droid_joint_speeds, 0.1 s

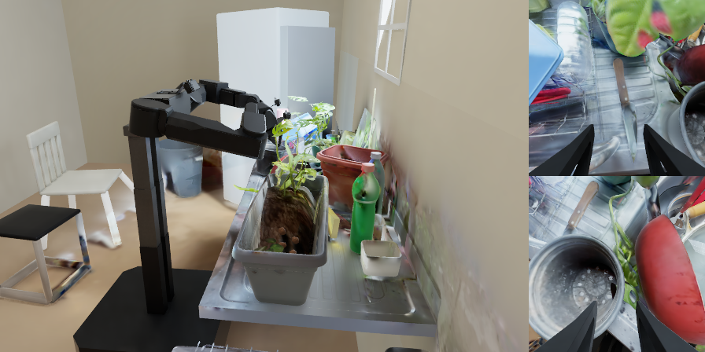R joints -77 -2 80 -98 -80 -62 67, 411 168 160, 27 41 -87, 58 -79 -20, 38. L joints 41 -88 -45 124 88 31 -45, 389 402 171, 66 -5 -75, -7 -100 1, 48. Camera 545 -1481 608, -10 93 -34, 99 11 0

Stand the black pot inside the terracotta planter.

[0.13, 0.01, 0.10, 0.08, 0.01, 0.11, -0.22, 0.63, 0.00, 0.00, 0.00, 0.00, 0.00, 0.00, 0.00, 0.52]
